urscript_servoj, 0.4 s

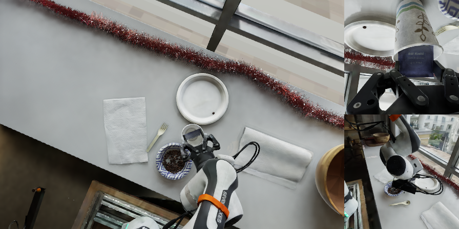R joints 11 -10 -28 -156 87 144 -136, 458 -29 135, 56 50 -66, -67 74 -1, 62. Camera 424 49 1065, 8 2 -100, 37 -93 1
servoj([0.1916, -0.1699, -0.4813, -2.7223, 1.5158, 2.5071, -2.3668])
rq_move(73)

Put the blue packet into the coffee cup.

servoj([0.1914, -0.1294, -0.4932, -2.6892, 1.5189, 2.4646, -2.3750])
rq_move(186)
